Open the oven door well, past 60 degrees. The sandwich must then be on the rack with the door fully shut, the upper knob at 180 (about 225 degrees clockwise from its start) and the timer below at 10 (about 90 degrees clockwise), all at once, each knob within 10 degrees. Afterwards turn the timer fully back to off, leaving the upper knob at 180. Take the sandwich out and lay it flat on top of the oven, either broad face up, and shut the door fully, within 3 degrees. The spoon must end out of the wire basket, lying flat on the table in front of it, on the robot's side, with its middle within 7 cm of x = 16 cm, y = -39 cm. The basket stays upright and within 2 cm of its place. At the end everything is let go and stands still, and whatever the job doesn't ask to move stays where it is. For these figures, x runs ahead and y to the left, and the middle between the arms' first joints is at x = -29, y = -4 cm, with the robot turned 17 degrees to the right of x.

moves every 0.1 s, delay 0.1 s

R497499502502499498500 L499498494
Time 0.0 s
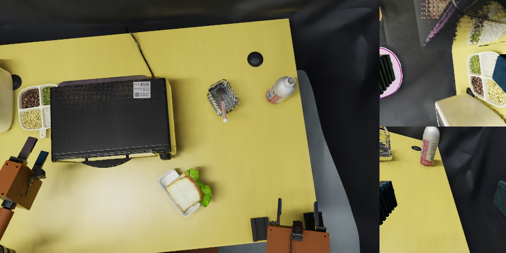C582 R582728229517535592595469494088e573708082 L394724269522534591492594467088e320703147

R496500502503498496500 L496493490501500500500
R489499505507496490500 L493490477502501499489
R484499508511494485500 L490486467502501498489
R480499509513491482493 L494489467501501499487
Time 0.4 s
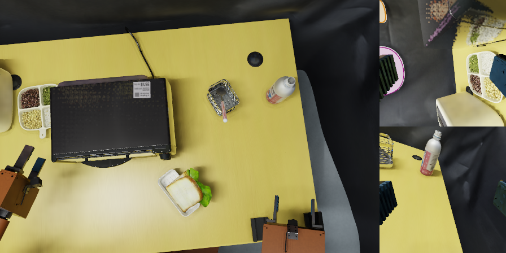C582 R578725232516524596591460495088e572709082 L392721261524533591493594468081e319699139

R480499510513489479493 L500492469501501499491
R480500510513487477493 L511495479502501498492
R479498510514485476495 L519500486502501498495
R480500510514483474494 L527501494502501498494
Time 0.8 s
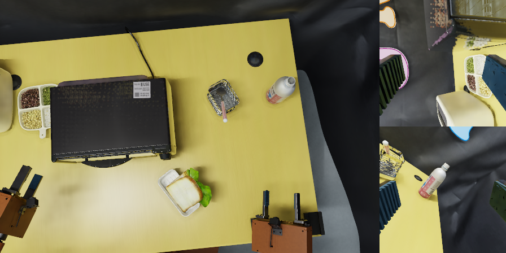C582 R568724236502499600574433498081e573710085 L395718249527530592496595470069e322694124

R481499510514482473495 L532503498502501499495e524520503
R481500509513480472494 L534502500502501499494
R480501508513479471500 L534502500502501498500
R478502506512476471493 L534502500502501498494
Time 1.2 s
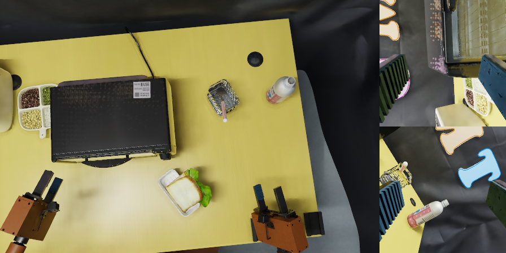C582 R557723240468483593542409497074e589711096 L410720247530528591498596472062e333701123

R478503506511475471494 L533503500502501498500
R478506503510474470492 L534503500503501498495
R478508501509473469494 L533503500
R477509500508472469491 L532503500502500498495
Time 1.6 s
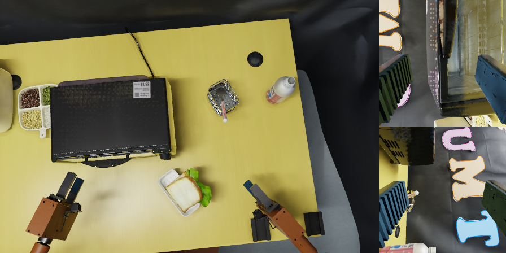C582 R545725241429492570500401489066e609706116 L425722246532524591500597474056e346707122

R476508499507471470493 L531502500502501498495
R477507501506471469491 L521502501
R475511499504471469493 L513500502502500500500
R476508501501472470491 L506500501
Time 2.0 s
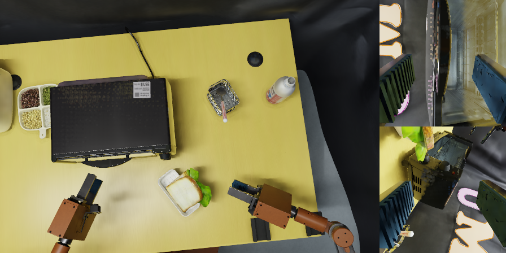C582 R532731239409532527460414469055e622696146 L437723246534522592503597476052e356711122

R477508501498473471493 L500499501
R476507500494475474491 L498498502
R476506501491478477493 L498499502
R482504501491484485495e463498554 L498499502
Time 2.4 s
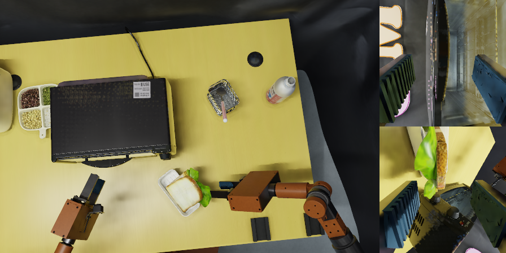C582 R522735237423563493444428459045e619690172 L438724245534522592502597476051e357711123

R487502502493491491500e465506532 L499499502
R492501502496497496500
hold
R502501501
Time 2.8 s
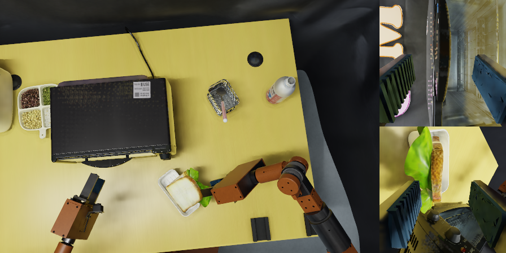C582 R517736237433571478441432457042e608689187 L438724246534521592502597476051e357712123

R502501500
R502501500
hold
hold
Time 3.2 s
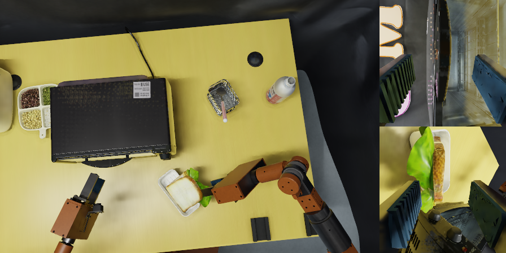C582 R518736237434571478441432457042e608689187 L438724246534521592502597477051e357712123

hold
R499508497500499500494 L502501505501500500495
R498516494500498500494 L504502511502500500495
R491519493500498500493e484519492 L506503517501500500491
R484518494500499500495e479522492 L507504520500500500492
R483516494500500501495 L506502518500500500492
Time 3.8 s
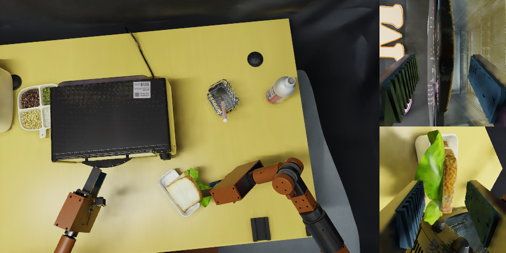C582 R516742235435572477441432456035e605693185 L439724251534520592502598478043e359714127

R486513494 L505502515500500500495
R491510496500500500492 L504501511501500500491
R494506497500500500492 L503501507501500500492
R497503499500500500486e493507497 L501501503500500500486
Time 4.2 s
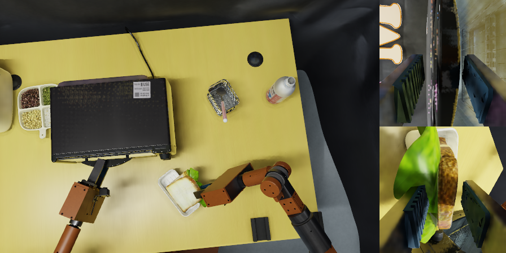C582 R511747234434572477441432456028e600697184 L441726257534520592502598478033e362717132

R500501500500500500486e493506497 L500500500500500500486
R499500499500500501488 L500500500500500500486
R500500499500500500490 L500500500499500500487
R501500499500501500492 L501500497500500500493
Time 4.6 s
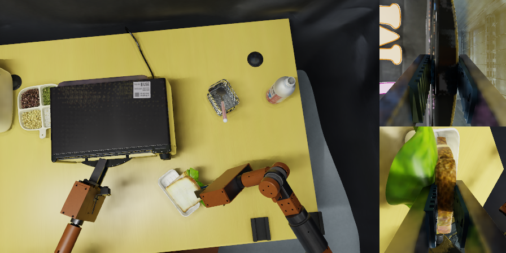C582 R510748233434572477441432456010e599699183 L442726257534520592502598478021e362717133

R502500499500503500495 L501501494502500500493
R504500498500505500495 L501504487502500500493
R505500498500506500495 L501504482503500500490
R505499498499504500495 L501507479504500499490
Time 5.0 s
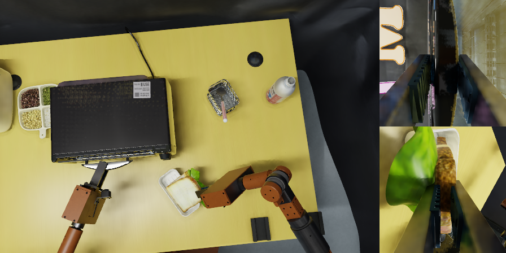C582 R511748233433571481439432459007e600700180 L442726255533517593500598483022e361716131

R505497499500502500494 L502509477504500499490
R506492501 L503509478503500499490
R507488501 L503510480502500498490
R508485502 L502508486501500498490
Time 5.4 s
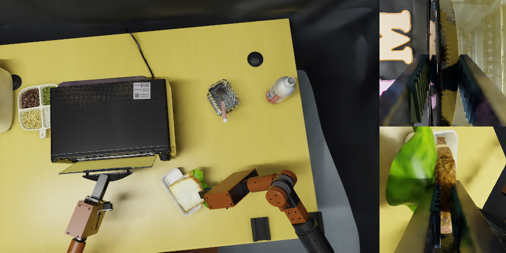C582 R514746233433572483438432461007e602700178 L442728246532509594499600491023e356715130

R508483502 L501505492
R507482502 L500502497499500498523
R505480502 L500499501498500498523
R503484502 L500499501499500500515
